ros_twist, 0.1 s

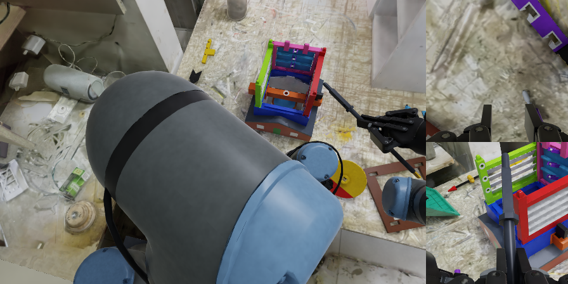R 445 -189 276, 41 76 -51, 83 -54 -14, 10. L 381 -45 61, 27 12 -96, -69 72 -10, 29. Camera 91 7 885, 36 21 -91, 23 -96 -13

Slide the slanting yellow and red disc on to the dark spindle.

right_twist: {linear: {x: 0.000, y: 0.000, z: 0.000}, angular: {x: 0.00, y: 0.00, z: 0.00}}
right_gripper: {position: 0.000}
left_twist: {linear: {x: -0.005, y: -0.045, z: 0.011}, angular: {x: 0.07, y: -0.14, z: -0.39}}
left_gripper: {position: 0.029}
